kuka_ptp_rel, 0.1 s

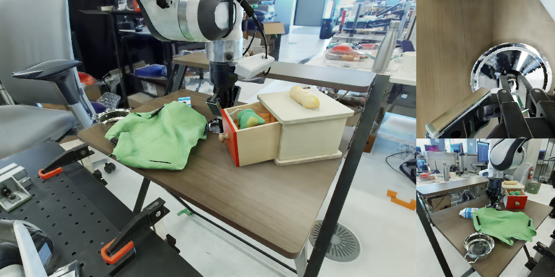R joints -5 50 8 -92 -11 142 -92, 684 25 17, 0 0 -100, -98 -18 0, 18. Camera 239 -361 315, 60 61 -52, 70 -72 -4

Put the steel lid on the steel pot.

PTP_REL {A1 -0.25, A2 -2.41, A3 0.33, A4 -0.92, A5 0.31, A6 -1.36, A7 -0.13}
GRIP(0.2)
